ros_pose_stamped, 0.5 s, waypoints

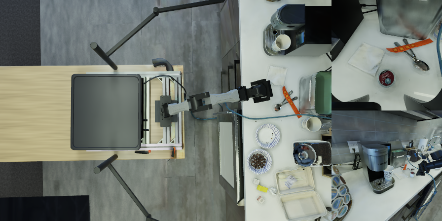R 565 113 71, 77 16 -62, 20 -98 0, 74. Camera -5 -51 1995, 0 3 -100, 100 -1 0
pose: {position: {x: 0.5646, y: 0.1135, z: 0.0707}, orientation: {x: -0.896, y: -0.090, z: -0.432, w: 0.045}}
gripper: {position: 0.0738}

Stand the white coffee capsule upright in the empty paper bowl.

pose: {position: {x: 0.6009, y: 0.1209, z: 0.0388}, orientation: {x: -0.896, y: -0.089, z: -0.434, w: 0.044}}
